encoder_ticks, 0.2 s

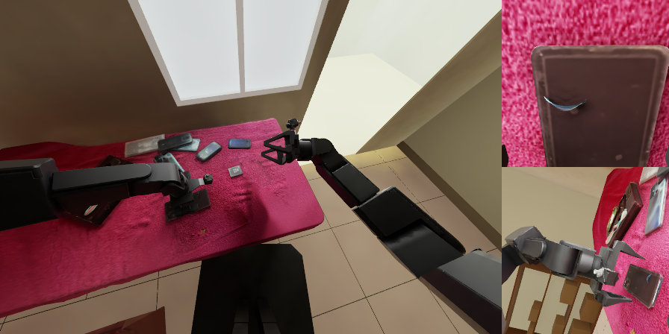R joints -23 25 36 -82 -113 19 59, 517 -29 190, 1 100 0, 33 0 -94, 99. L joints 49 -54 -92 105 51 -6 -63, 409 241 33, 1 -1 -100, -92 -38 0, 99. Torso joints 61. Base. Camera 220 24 563, 53 -1 -85, 0 -100 1
1787,2329,2462,1114,762,2259,2724,99,2600,1434,998,3243,2627,1977,1336,99,61,0,0,2048

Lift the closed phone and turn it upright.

1787,2329,2462,1114,762,2259,2724,100,2595,1438,995,3234,2621,1977,1345,100,61,0,0,2048
